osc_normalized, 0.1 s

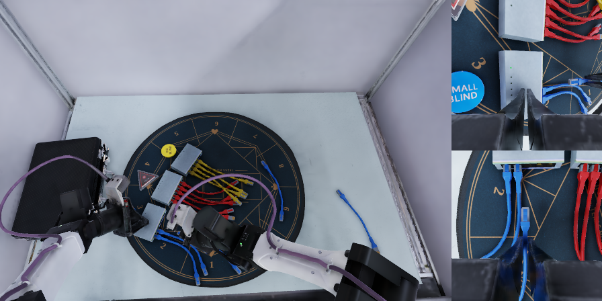R 210 126 47, 22 71 -67, 95 -32 -3, 6. L 257 267 45, 49 -58 -66, -27 -81 51, 0. Camera 63 48 837, 47 -2 -88, 0 -100 2

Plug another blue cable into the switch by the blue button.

[0.005, 0.009, -0.016, -0.001, 0.002, -0.007, 1.00, 0.000, 0.000, 0.000, 0.000, 0.000, 0.000, 1.00]
